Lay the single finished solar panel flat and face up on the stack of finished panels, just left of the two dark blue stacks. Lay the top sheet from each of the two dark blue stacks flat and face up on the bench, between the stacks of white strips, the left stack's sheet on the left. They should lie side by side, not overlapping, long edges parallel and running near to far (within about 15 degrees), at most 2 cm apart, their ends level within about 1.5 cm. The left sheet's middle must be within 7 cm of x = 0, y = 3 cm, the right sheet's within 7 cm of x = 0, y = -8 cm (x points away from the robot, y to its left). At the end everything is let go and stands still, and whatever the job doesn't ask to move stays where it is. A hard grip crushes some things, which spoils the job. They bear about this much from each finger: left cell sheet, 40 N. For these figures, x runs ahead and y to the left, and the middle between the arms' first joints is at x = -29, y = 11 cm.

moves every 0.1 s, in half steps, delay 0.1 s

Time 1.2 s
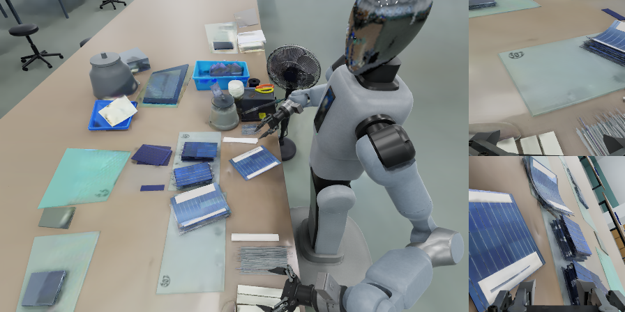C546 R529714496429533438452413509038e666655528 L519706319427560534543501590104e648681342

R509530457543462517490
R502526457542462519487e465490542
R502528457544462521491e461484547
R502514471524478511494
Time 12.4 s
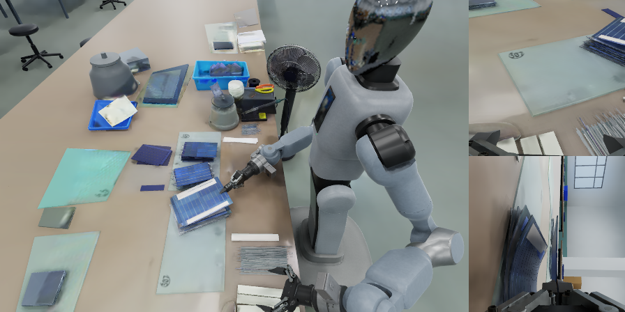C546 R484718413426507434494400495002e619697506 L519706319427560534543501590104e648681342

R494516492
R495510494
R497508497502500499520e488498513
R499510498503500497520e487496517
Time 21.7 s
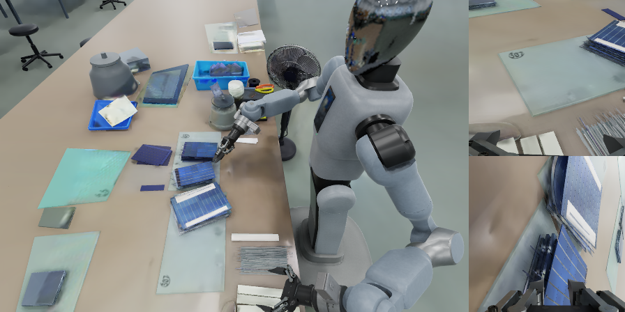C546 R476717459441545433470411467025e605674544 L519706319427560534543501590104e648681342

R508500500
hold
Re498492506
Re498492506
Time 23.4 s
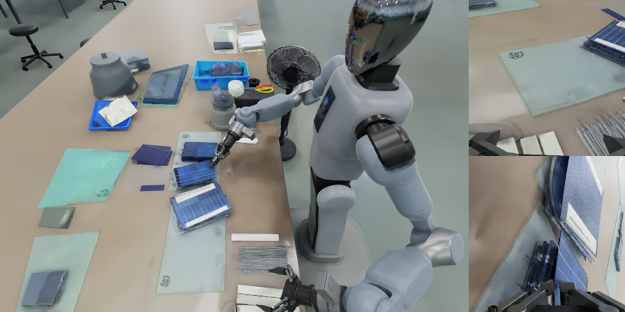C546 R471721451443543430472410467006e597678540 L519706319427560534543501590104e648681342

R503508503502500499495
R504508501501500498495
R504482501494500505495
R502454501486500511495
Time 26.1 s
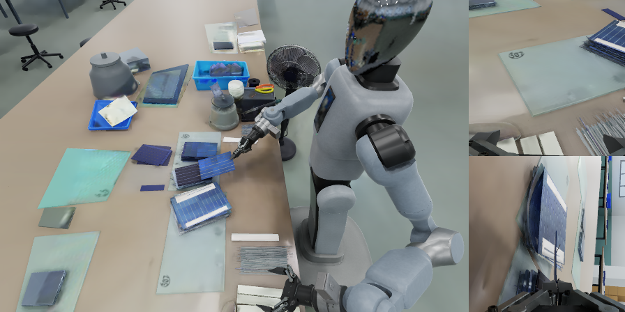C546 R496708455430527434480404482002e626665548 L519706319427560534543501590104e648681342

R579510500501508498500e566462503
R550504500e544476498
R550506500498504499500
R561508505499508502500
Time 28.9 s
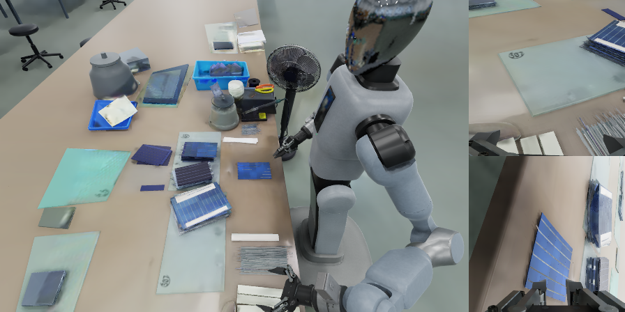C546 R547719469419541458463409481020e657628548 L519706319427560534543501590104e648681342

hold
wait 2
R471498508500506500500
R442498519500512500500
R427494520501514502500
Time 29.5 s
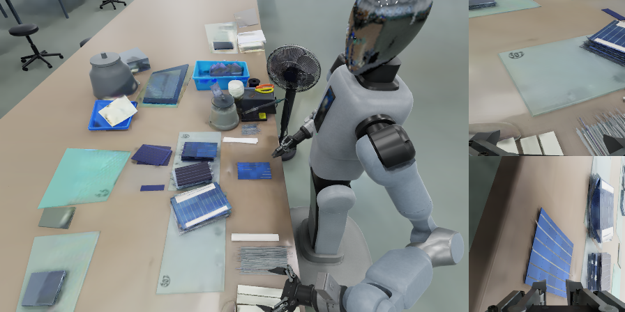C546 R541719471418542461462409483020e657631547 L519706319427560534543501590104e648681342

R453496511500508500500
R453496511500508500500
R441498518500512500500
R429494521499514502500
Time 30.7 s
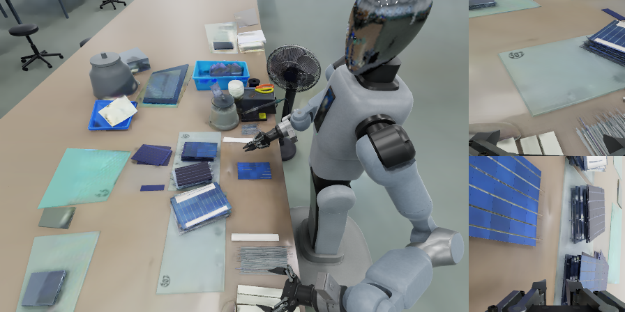C546 R508718482412544483457410493020e649660540 L519706319427560534543501590104e648681342

R454498516499510502500
R452498513499508502500
R441504518501512498500
R431496521502514501500e459564463
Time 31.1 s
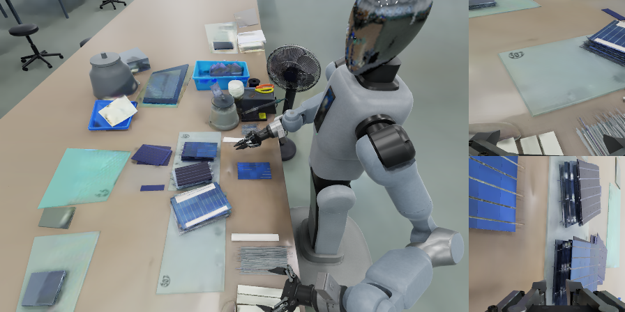C546 R497718486411544490456410496020e644670535 L519706319427560534543501590104e648681342

R452498513502508501500e475548464
R463502512500508500500
R463500514500508500500
R466500511500506500500
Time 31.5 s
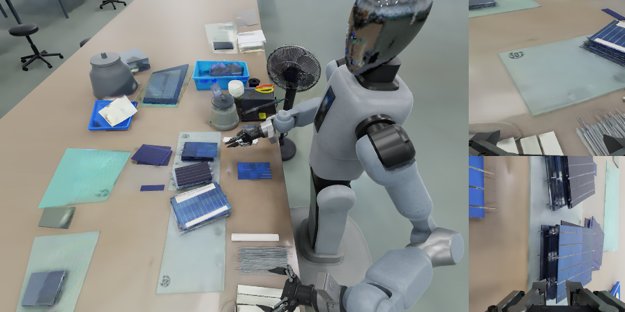C546 R488717488410544496456410499020e638679529 L519706319427560534543501590104e648681342

R472502509501506498500e483528472
R479504506e489528467
R481500507500504500500
R483500509
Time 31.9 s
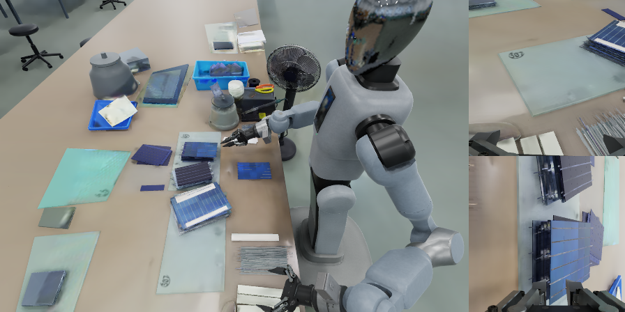C546 R483718490410544499456410500020e634684524 L519706319427560534543501590104e648681342

R484500506500504500500
R486502504e492518477
R487504502e493518475
R490502505
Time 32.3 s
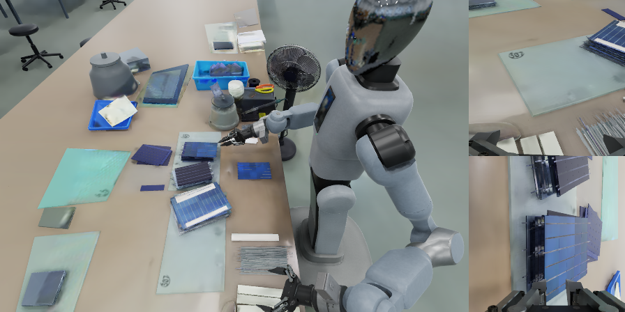C546 R481718490410544500456410501020e633686522 L519706319427560534543501590104e648681342

R494500505
hold
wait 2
R500512500502502513500
R500524500503504526500
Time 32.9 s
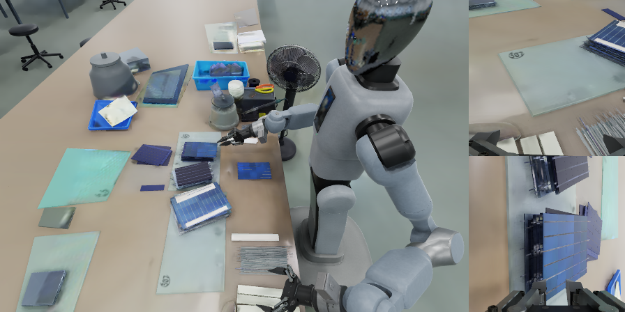C546 R478715492408538502462408501020e633687519 L519706319427560534543501590104e648681342

R501544496500502521500
R489538501499502516500
R478520504500502508500
R473512500
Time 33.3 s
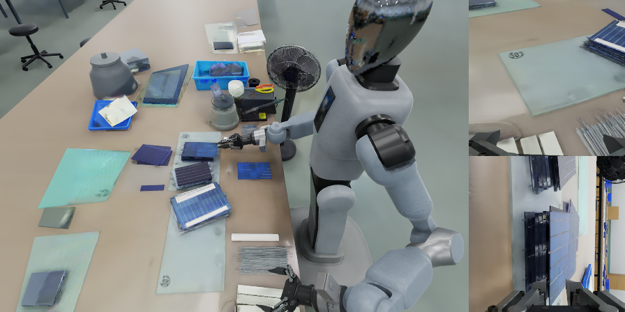C546 R477722491404527503473404501020e636689514 L519706319427560534543501590104e648681342

R479500500501500502480
R494502498500500500480
R501504496500498500490
hold
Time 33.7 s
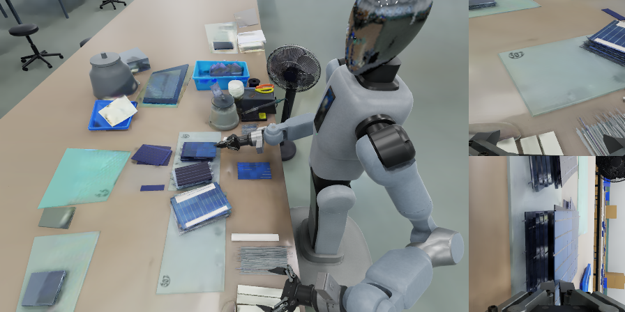C546 R474722491403526503474403501005e633691514 L519706319427560534543501590104e648681342

hold
hold
R500476500
R500452500499500502496
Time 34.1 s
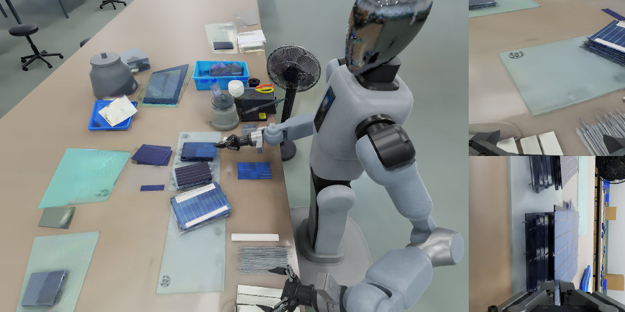C546 R474721491404527503473404501005e633690514 L519706319427560534543501590104e648681342

R498434499500500506496
R500434500500500506496
R500460500
R500482500e504502493
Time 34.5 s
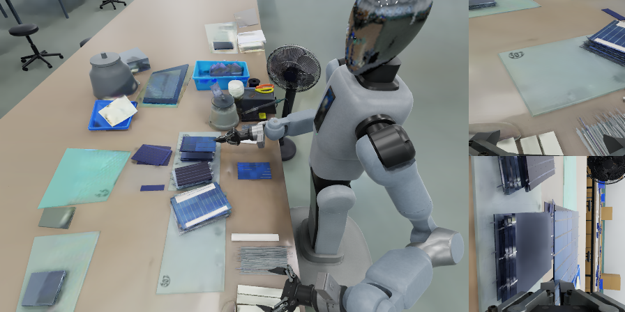C546 R474710491403524503476403501005e634689516 L519706319427560534543501590104e648681342

hold
hold
hold
hold
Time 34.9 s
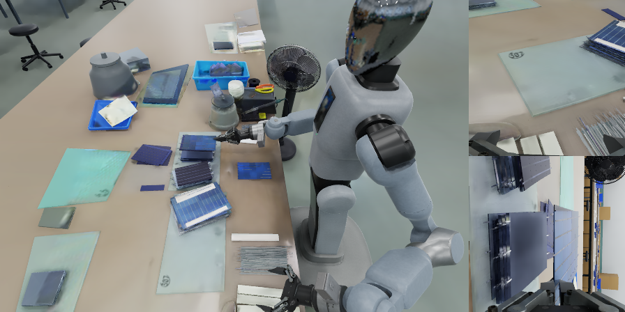C546 R474710491403523503477403501005e634690515 L519706319427560534543501590104e648681342

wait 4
R500518500
R500536500499500498496
R500536500
R501528498499500496496
R499524498
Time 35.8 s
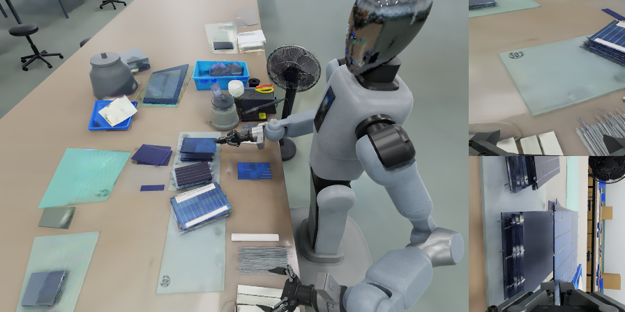C546 R474715491403525503475403501005e634690514 L519706319427560534543501590104e648681342

R499526498
R498520499501500498496
R500518500
R498516499
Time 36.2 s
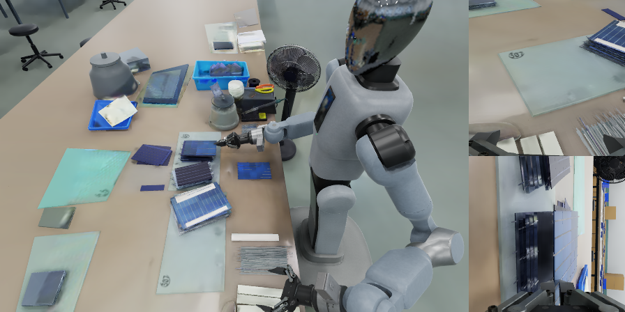C546 R474719492403526503474403501005e634690513 L519706319427560534543501590104e648681342

R499518498
R499512498
R501506498501500498514
R502502499501500498508
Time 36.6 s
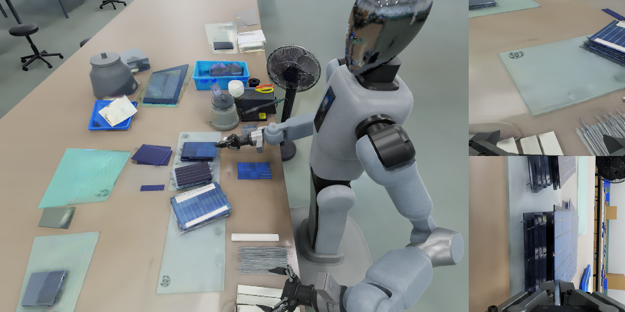C546 R474722491404527503473404501007e634691513 L519706319427560534543501590104e648681342

R504500499500500500513
R504500499500500500508
R504502499500500500506
hold
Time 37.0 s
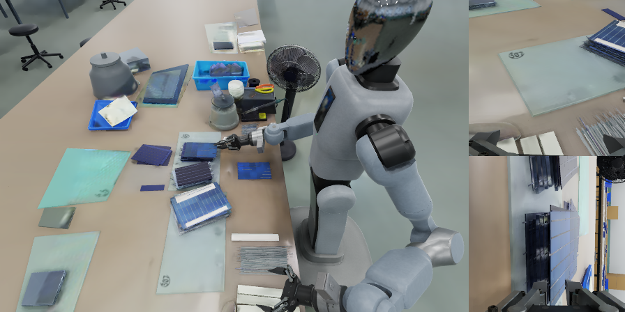C546 R475721491404526503474404501020e634691513 L519706319427560534543501590104e648681342

hold
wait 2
R500504500500500500495
R502506501500500500495
R502506501500500500481
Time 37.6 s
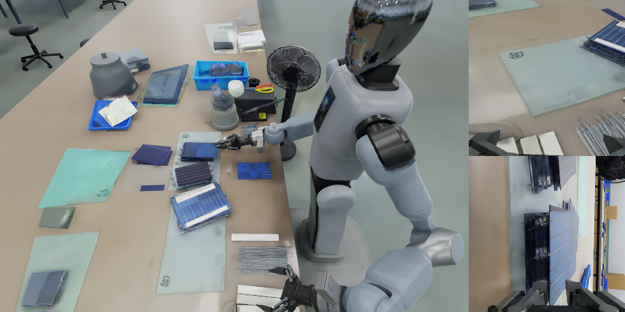C546 R475722491404526503474403501017e634690513 L519706319427560534543501590104e648681342

R501504498498500499484
R501502498499500498493
hold
hold
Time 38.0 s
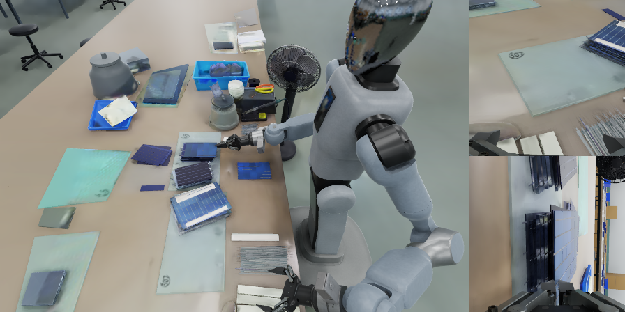C546 R475721491404526503474404501004e634690513 L519706319427560534543501590104e648681342

hold
R500478500499500502498
R500454500501500504498
R499436502500500506498
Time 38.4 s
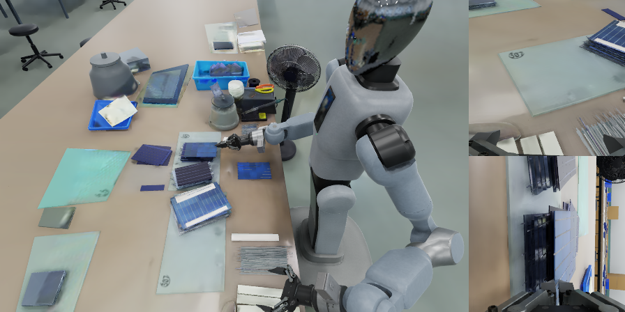C546 R475718491403526503474403501003e635690513 L519706319427560534543501590104e648681342

R499432502500500506498
R500456500
R500482500
R500496500
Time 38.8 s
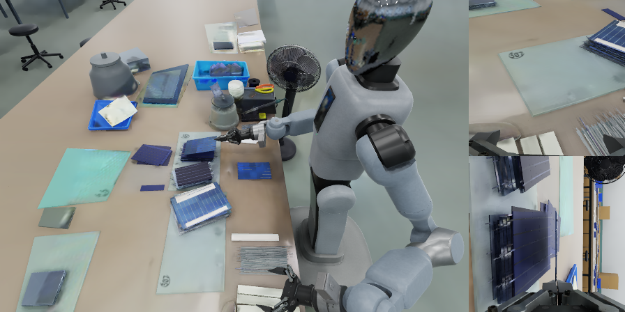C546 R475710491403524503476403501002e636689515 L519706319427560534543501590104e648681342

R499496502
R499496502
R499496502
R499496502
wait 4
R529498500
R560500503501500502500
R574504503
R574504505
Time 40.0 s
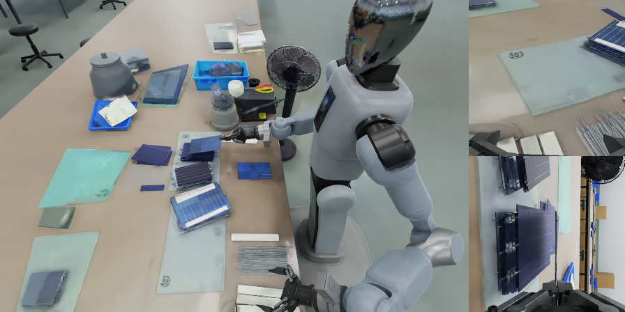C546 R485710492403522503478402501001e644684516 L519706319427560534543501590104e648681342

R572502504
R572504502
R572506502
R572506504
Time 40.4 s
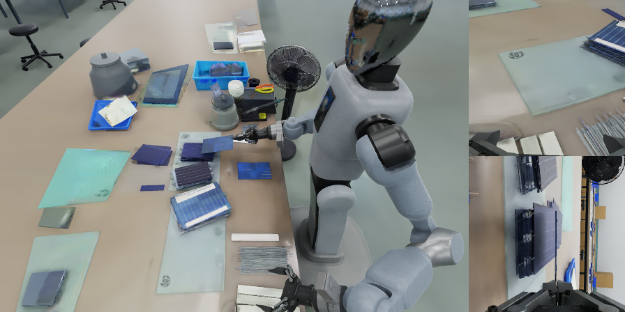C546 R499710493402522503478402500001e657674516 L519706319427560534543501590104e648681342

R572508504498498499500
R572512502
R574514505
R572516504
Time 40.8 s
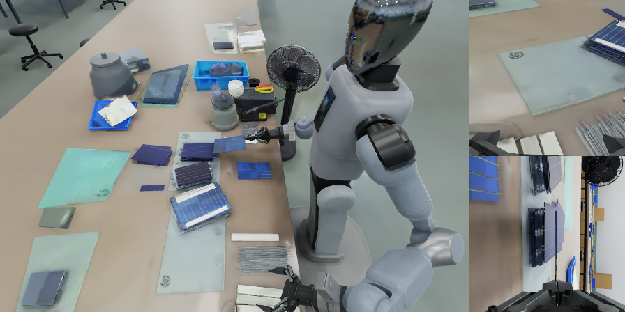C546 R514711494402521502479402500001e668662516 L519706319427560534543501590104e648681342

R572518504
R572522504
R569526506
R566534503
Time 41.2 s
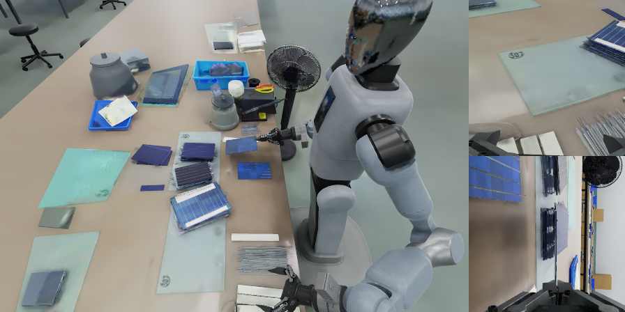C546 R528714494402521502479402500001e675652515 L519706319427560534543501590104e648681342

R558540500
R546538499
R532534497
R523532494
